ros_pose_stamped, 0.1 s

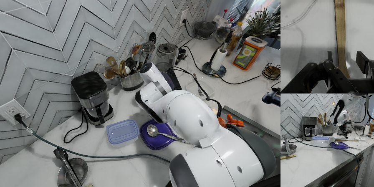R 591 -294 47, -21 -43 -88, -89 46 -1, 46. Camera 245 192 782, 53 -39 -75, -60 -80 0
pose: {position: {x: 0.5915, y: -0.2942, z: 0.0466}, orientation: {x: 0.503, y: -0.827, z: 0.134, w: 0.211}}
gripper: {position: 0.0462}

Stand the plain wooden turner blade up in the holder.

pose: {position: {x: 0.5919, y: -0.2982, z: 0.0327}, orientation: {x: 0.509, y: -0.820, z: 0.145, w: 0.218}}
gripper: {position: 0.0459}
